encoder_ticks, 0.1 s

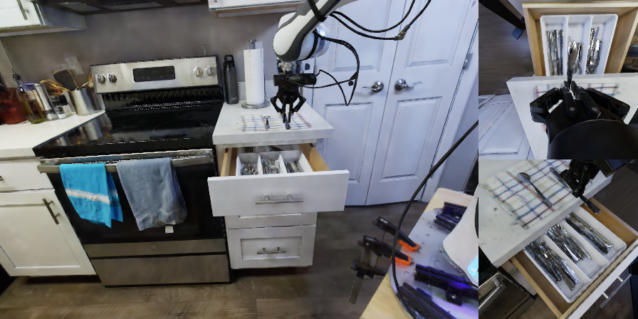R joints -11 15 2 -113 0 131 37, 606 -95 51, 4 0 -100, 72 70 3, 14. Camera 63 605 318, 69 -57 -44, -66 -75 -7
1922,2215,2073,758,2052,3537,2472,14

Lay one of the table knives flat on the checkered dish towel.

1910,2310,2063,895,2038,3475,2441,0
